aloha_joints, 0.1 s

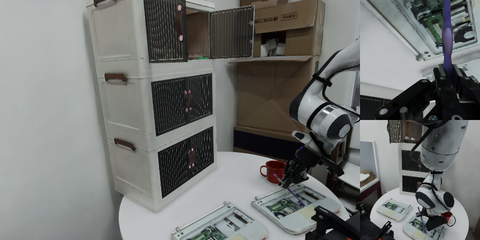R joints -67 57 29 -123 38 162 -141, 436 -187 110, 34 51 -80, -81 58 2, 13. Camera 18 501 580, 82 -50 -26, -53 -84 -6
[-1.174, 0.996, 0.498, -2.147, 0.669, 2.823, -2.458, 0.14]

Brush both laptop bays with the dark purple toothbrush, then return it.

[-1.178, 1.020, 0.493, -2.120, 0.660, 2.801, -2.466, 0.00]
